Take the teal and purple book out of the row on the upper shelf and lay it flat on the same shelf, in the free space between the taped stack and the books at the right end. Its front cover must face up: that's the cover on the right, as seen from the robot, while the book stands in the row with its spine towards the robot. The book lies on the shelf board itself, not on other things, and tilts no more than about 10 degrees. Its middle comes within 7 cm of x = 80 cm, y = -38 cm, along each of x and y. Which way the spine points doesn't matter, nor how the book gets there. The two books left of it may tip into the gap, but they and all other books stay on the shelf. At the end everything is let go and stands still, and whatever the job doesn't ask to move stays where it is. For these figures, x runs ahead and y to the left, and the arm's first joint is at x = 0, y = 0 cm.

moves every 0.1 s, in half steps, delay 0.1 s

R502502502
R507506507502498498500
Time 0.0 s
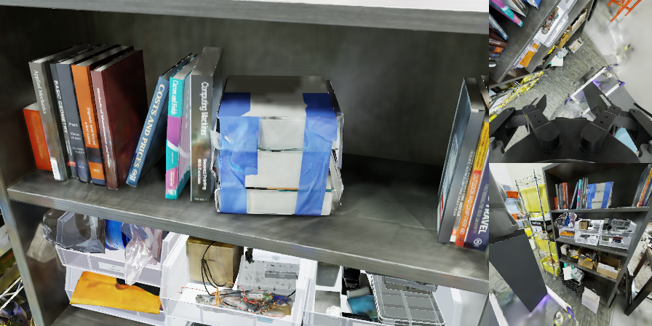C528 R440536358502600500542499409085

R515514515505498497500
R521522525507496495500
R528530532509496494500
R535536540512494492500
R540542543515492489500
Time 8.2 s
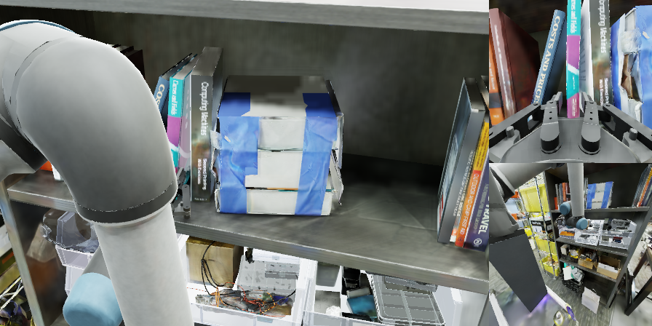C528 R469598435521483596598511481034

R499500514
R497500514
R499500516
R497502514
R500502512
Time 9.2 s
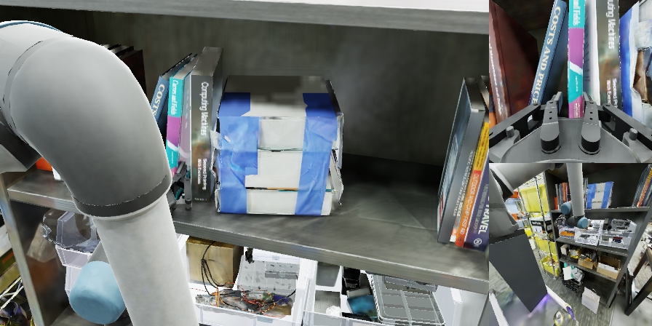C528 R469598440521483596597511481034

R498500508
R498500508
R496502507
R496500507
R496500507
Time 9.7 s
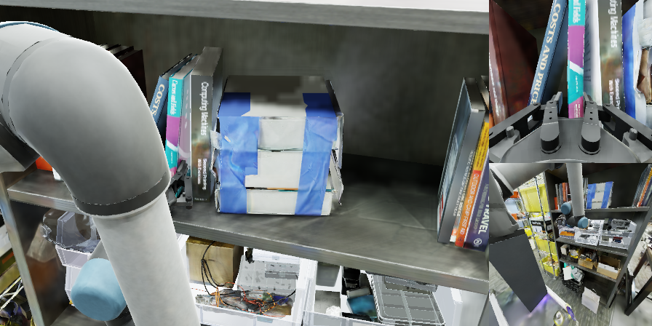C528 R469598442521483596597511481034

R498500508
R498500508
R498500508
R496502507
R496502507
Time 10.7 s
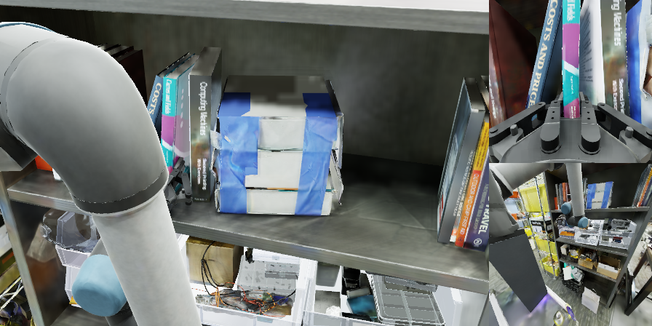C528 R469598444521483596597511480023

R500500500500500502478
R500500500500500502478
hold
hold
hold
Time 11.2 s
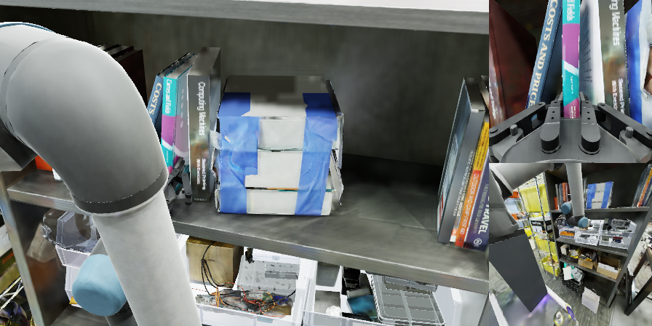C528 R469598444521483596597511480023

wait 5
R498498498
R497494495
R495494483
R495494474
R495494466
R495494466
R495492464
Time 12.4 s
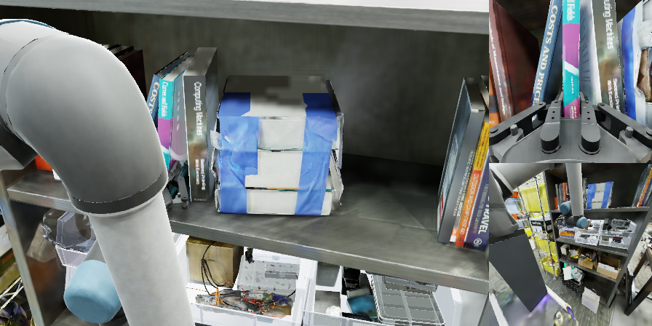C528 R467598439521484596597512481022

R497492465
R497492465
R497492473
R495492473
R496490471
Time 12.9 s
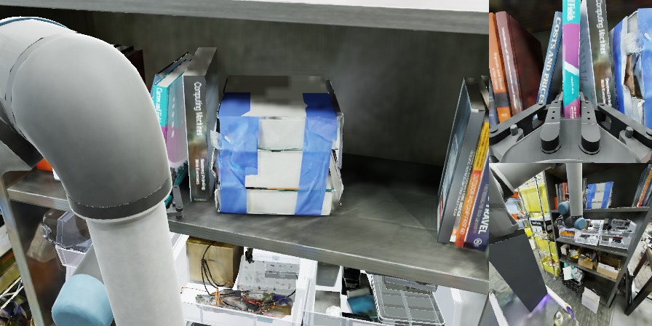C528 R466598433521484596597512481022

R495490464
R497490467
R497490467
R497490467
R495488464
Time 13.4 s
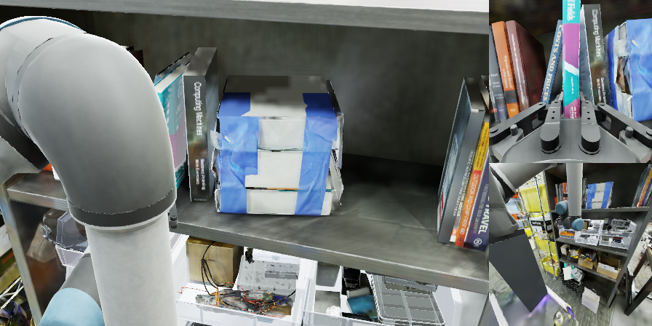C528 R465598426521484596597512480022

R495488473
R495488473
R496490471
R497490465
R497490467
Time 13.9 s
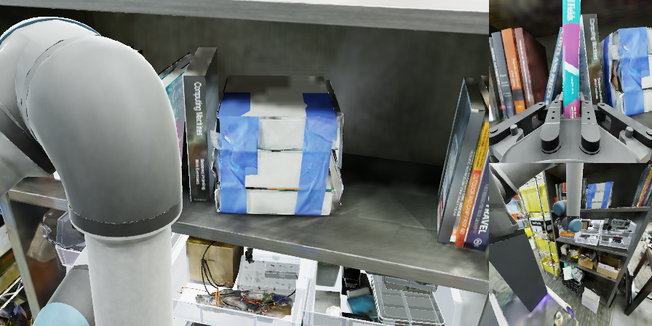C528 R463597419521484596597512481022

R495490466
R495490464
R495490464
R497492473
R494478462
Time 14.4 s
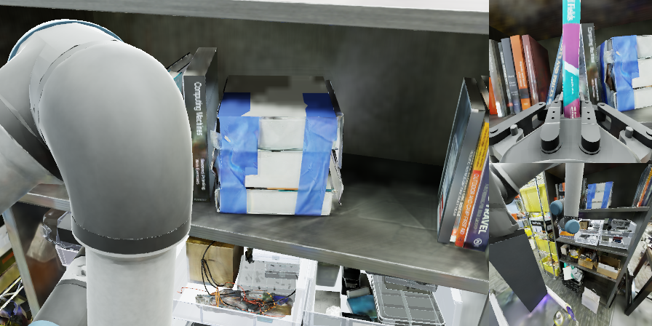C528 R462596412521484596597512481022

R493464447
R495450427500508498490
R498446422500518498490
R508444420500532498490
R517444420500540498490
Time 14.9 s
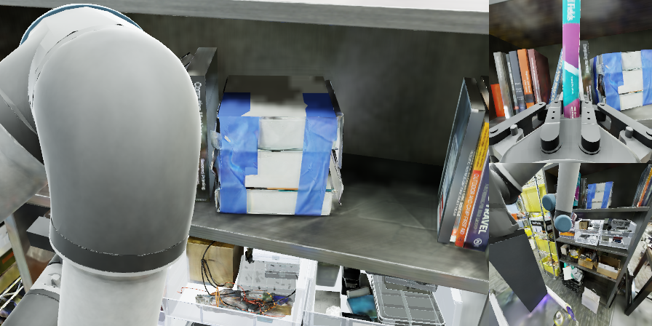C528 R460589398528484595596512474022

R530446426500544498490
R535448432501544496490
R525466460503528496490
R510482482503512496490
R498494498
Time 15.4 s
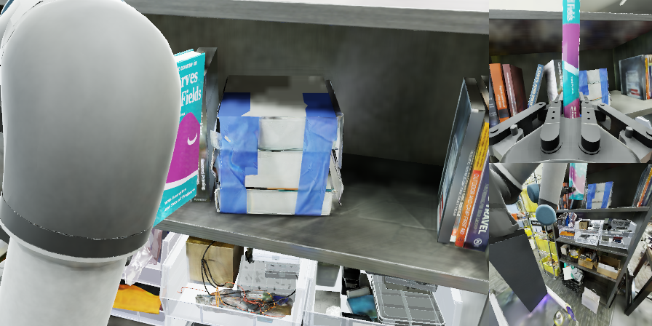C528 R466580385553484583585511448022

R498494498
R500494498
R500494498
hold
hold
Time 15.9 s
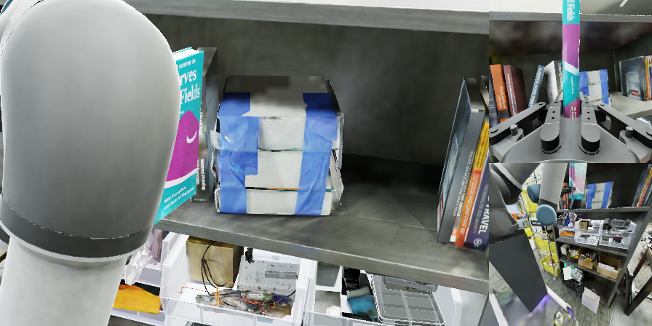C528 R466579385553483583585511448022

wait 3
R504500499
R515504499496504497490
R529508498493510493490
R546514497489518485490
R558518496486524481490
R571524494480528478490
R579528492476532477490
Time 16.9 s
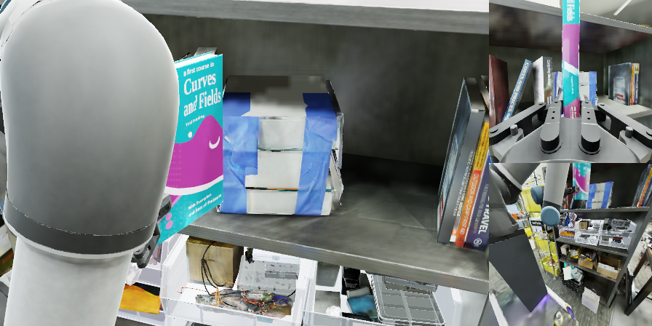C528 R475581384561483577578499438022

R588532490472534476490
R593536487468538475490
R597540485463542474490
R595542483458544475490
R594544481453544478490
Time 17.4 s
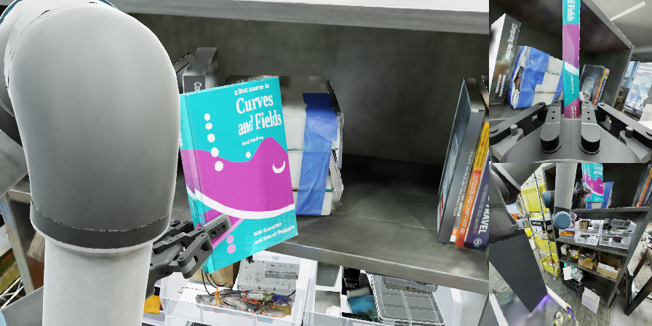C528 R496588380579486560553468422022

R592544478449546479490
R588544477446546483490
R581542476444544484490
R575540475441544488490
R566538477440542492490
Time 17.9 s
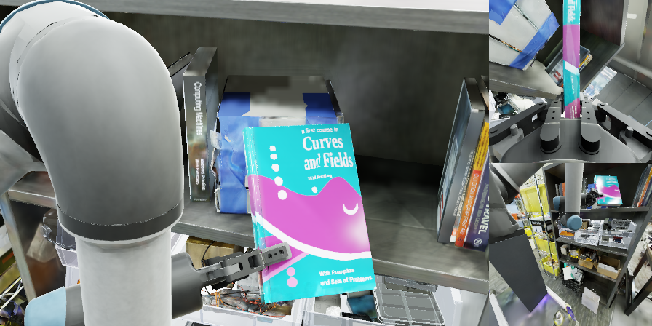C528 R516596374594492532517430430022

R558536477442540496490
R547534479445538499490
R539530479447536501490
R532526482448532504490
R526524485452528506490
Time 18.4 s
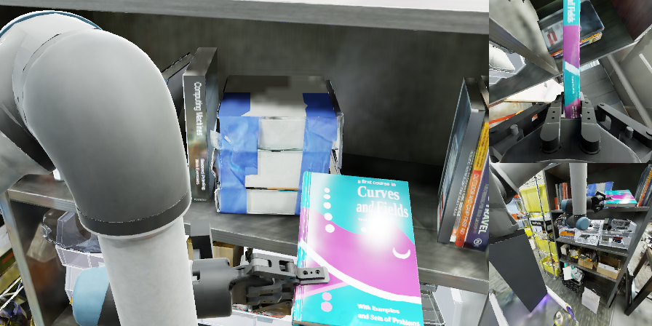C528 R528603368600497503498406465022

R521520488458526506490
R514518491466522507490
R509514494472518506490
R505512497478512506490
R502508500487506503490
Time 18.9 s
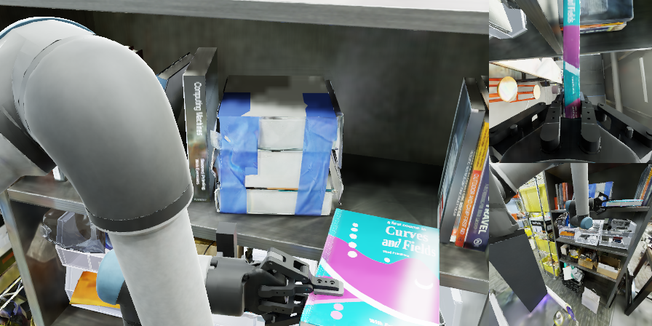C528 R532606365599500485499400494022

R502506502494502501490
R501506504
R499504506
R499504506
R499504504
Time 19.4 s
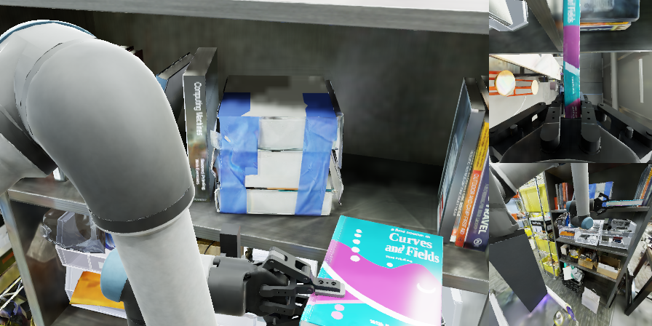C528 R533607365598500483499400499022

R500504502
hold
hold
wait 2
R506502511
R510504522
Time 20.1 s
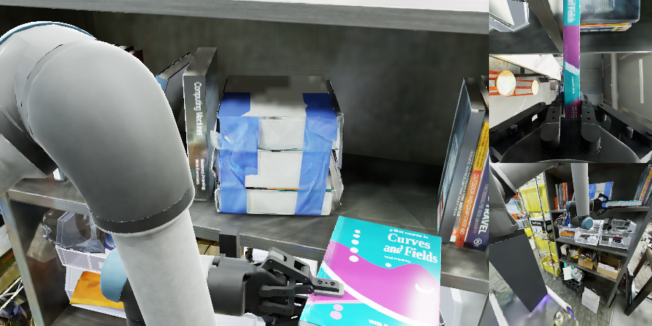C528 R532607365599500483499400499022

R512506531
R510508531
R510508531
R510506531
R508504522
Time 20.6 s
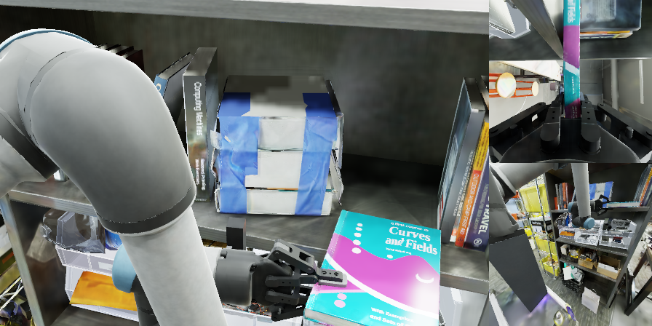C528 R535608372599500483499400499022

R508504522
R510504522
R510502529
R509502526
R507502524
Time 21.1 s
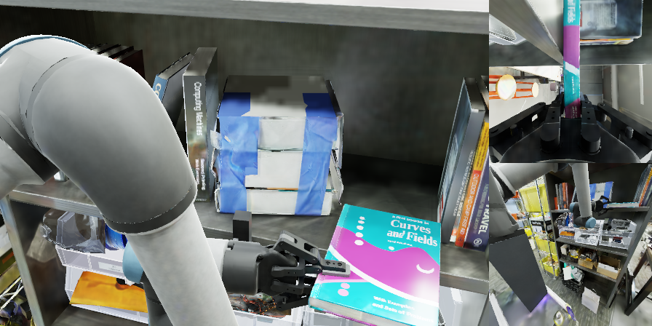C528 R537609377599500483499400499022

R507502516
R505502515
R505502515
R505502517
R505502513
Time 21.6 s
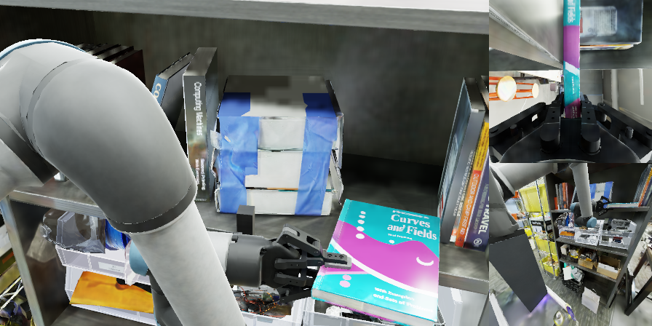C528 R539609381599500483499400499022

R505502513
R505502513
R503502513
R502502511
R502502509
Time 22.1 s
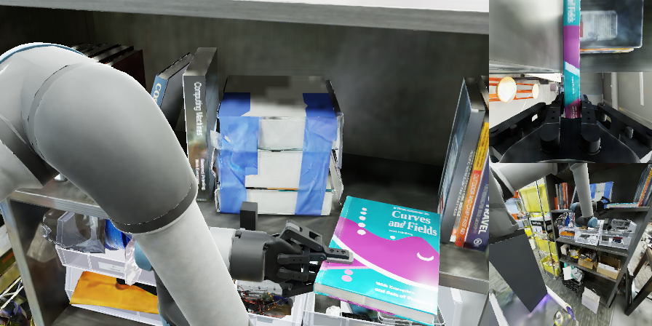C528 R540609384599500483499400499022

R503502507
R503502507
R503500507
R503500507
R503502507498498502490
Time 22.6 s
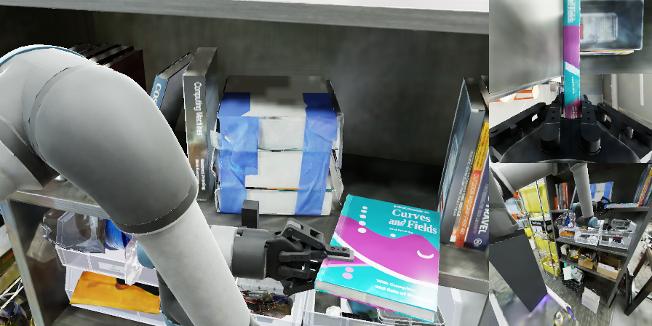C528 R540610385599500483499400499022

R501504506
R501504506
R501502504
R503502505
R501502504
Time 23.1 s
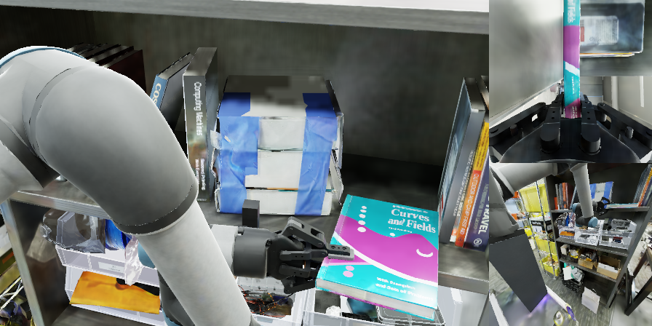C528 R541610387599500484500400499022

R501504504
R501504504
R503504507
R501502504498500502490
R499502504
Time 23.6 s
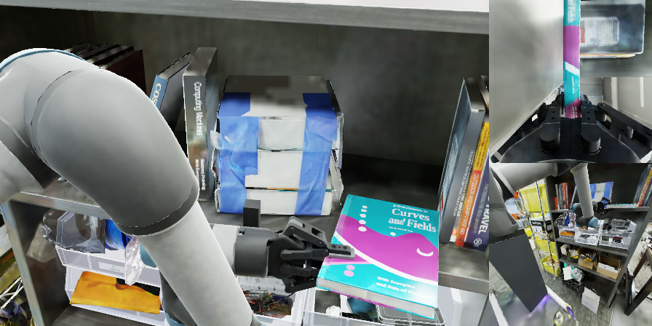C528 R541610388599500484500400499022

hold
hold
hold
hold
R500502500500500500531
R500502500500500502531
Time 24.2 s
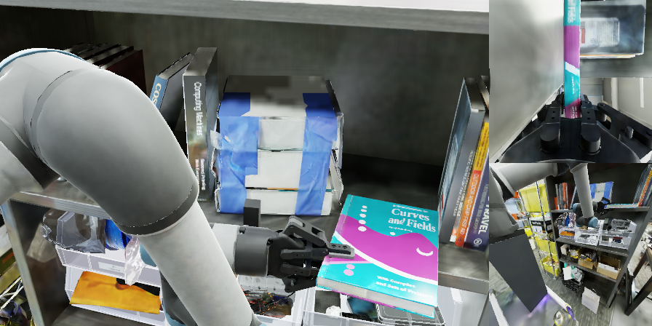C528 R541610388599500484500400500022

R500502500500500502531
R500502500500500500523
R500498500500500498510
hold
hold
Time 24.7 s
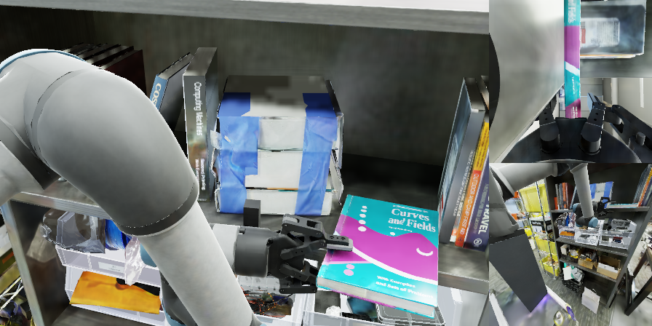C528 R541611388599500484500400500053

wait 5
R496500489
R492500478
R490500469
R490498467
R490498467
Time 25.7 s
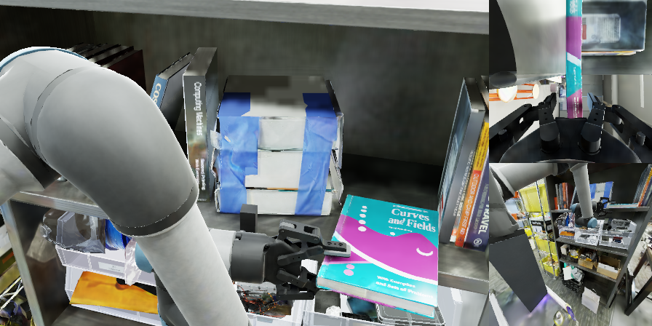C528 R539611384599500484500400500053

R490496467
R492496468
R494496470
R494496470
R494496470504500503500
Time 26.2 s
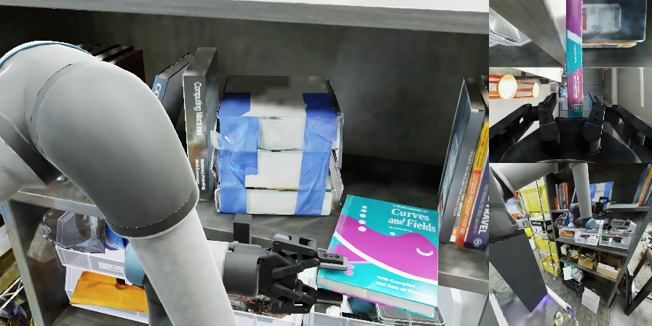C528 R537611377599500484500400500053

R493496466
R495496466505498503500
R495498466
R495498473504496501500
R496498479513490507500
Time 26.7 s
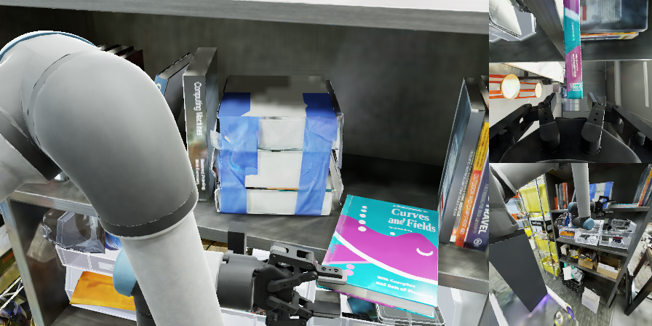C528 R535611371599503485502400498053

R499498484524482513500
R501498486533478519500
R501498486533478519500
R499498485531478519500
R499498485531478519500
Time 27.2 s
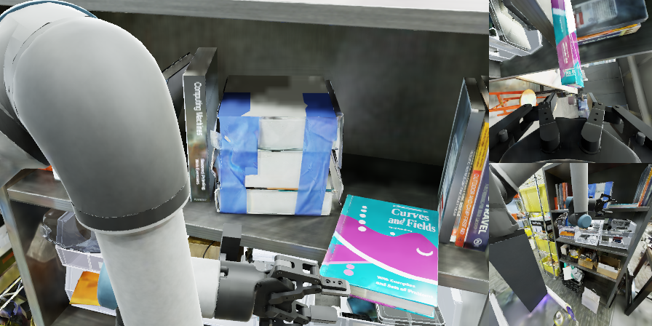C528 R534611367599515502515403480053

R501498486531478519500
R503498486533478519500
R503498484531478519500
R503500486531478519500
R505498487531478519500
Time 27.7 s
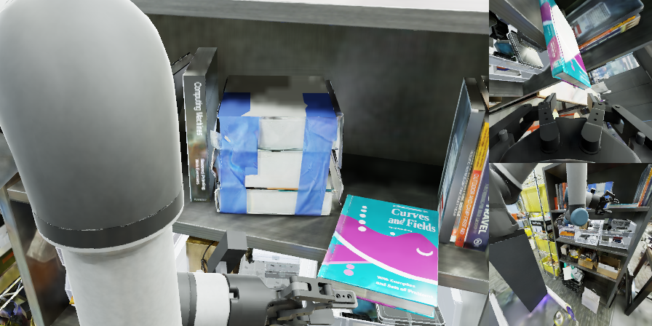C528 R534611365593527525535415461053

R507498487531478519500
R509498488531480519500
R510498490531480519500
R511498494533478519532
R513498495533478519532
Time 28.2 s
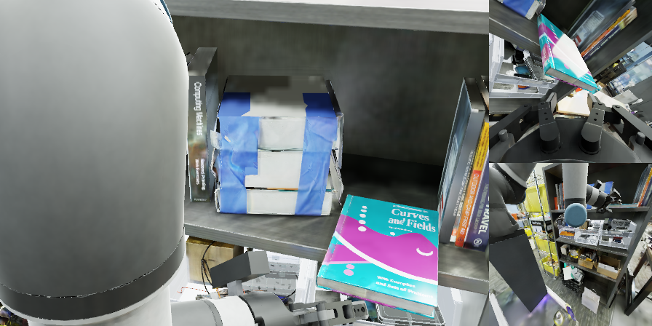C528 R536611363583531547554432450054

R513498497531478519531
R515500499531478519519
R514500501530478521506
R514502501532478521500
R514500501530478521500
